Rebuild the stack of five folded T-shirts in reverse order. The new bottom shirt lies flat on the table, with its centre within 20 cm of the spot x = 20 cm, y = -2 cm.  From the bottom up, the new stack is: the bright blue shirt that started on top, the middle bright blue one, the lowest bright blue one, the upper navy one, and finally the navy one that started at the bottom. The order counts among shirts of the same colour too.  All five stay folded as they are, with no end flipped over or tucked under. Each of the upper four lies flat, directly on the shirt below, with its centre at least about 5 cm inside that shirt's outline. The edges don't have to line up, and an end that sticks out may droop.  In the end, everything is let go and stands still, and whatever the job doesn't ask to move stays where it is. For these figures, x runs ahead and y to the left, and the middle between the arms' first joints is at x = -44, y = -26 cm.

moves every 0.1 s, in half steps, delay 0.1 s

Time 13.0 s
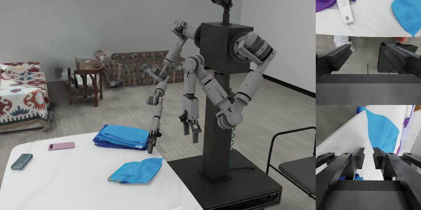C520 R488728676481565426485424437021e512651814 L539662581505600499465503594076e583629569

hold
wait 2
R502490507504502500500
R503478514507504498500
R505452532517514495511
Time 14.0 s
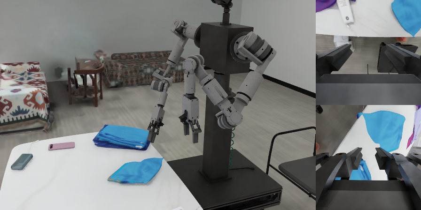C520 R490714688471581448460441430035e520652808 L539662581505600499465503594076e583629569

R499458555524572481512e523472402
R496470552520572480514
R495474547515574478509
R494480547511574476506e487462431
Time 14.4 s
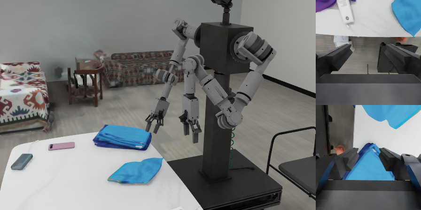C520 R489706700466592481420461455051e527647789 L539662581505600499465503594076e583629569

R492482544507574475500e467460445
R491484537503562480500
R492488533502554484500
R495494524500538487500e471486492
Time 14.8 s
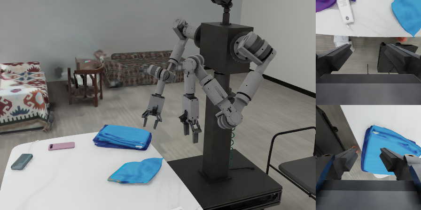C520 R487703709477597500403477501053e523641778 L539662581505600499465503594076e583629569

R497496514499522491500e465492502
R496496505499508497500
hold
hold
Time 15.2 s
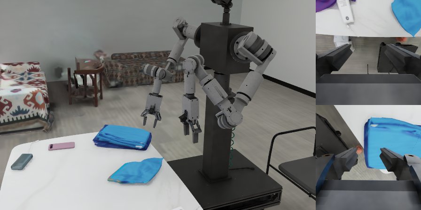C520 R487702711482598503403481515053e520639778 L539662581505600499465503594076e583629569

hold
R497516503
R495532507
R489564513
R483590517503502499500e481512529
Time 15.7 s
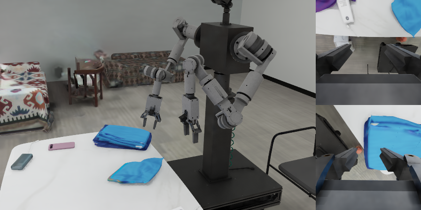C520 R486707712482598503403481515053e520640779 L539662581505600499465503594076e583629569

R486580514e477506523
R486556508
R491538501
R496528500
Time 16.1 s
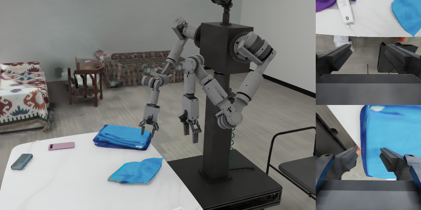C520 R483721714482598504403482516053e517642783 L539662581505600499465503594076e583629569

R497514501500500500460
R500504500500500500460e490500505
R502502501500500500460e490500505
R500500500500498500475
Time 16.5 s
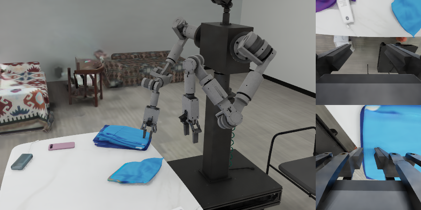C520 R483723714482598503403482516018e517642783 L539662581505600499465503594076e583629569

R497502501500500500492
R499502502500500500492
R499500502500500500492
hold
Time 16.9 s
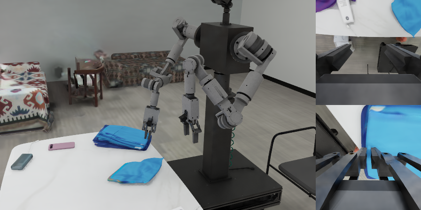C520 R483724714483598503403482516009e516642784 L539662581505600499465503594076e583629569

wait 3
R497488501501500503492
R493474502500500504492
R480444501501500509492
R471420504501500513492
R450400507504500518492e455480496
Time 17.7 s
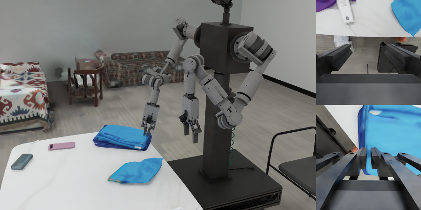C520 R481716715478597504404478515009e514641784 L539662581505600499465503594076e583629569

R434390512502500522492e441470493
R412392513502500522492
R403402515502500522492
R398402516504500523492
